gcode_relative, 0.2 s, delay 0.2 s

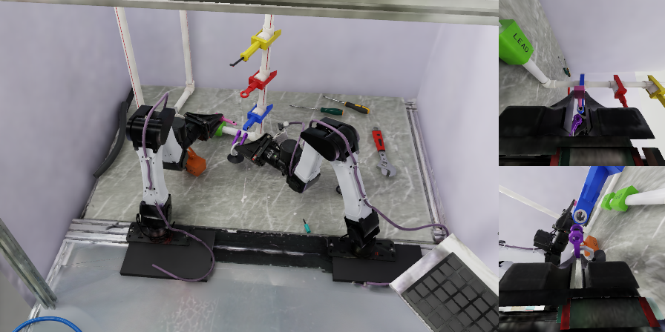R 289 86 123, 56 82 7, 42 -22 -88, 10. L 393 172 154, 90 -44 0, -1 -3 100, 19. Camera -740 -45 1165, 67 7 -74, 9 -100 -1

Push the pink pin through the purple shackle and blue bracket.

T1 G91 G1 X5.5 Y-2.9 Z0.1 A0.2 B0.3 C-0.4 S0.0
T2 G91 G1 X-1.0 Y-3.5 Z-1.1 A-0.5 B0.1 C-0.4 S0.0
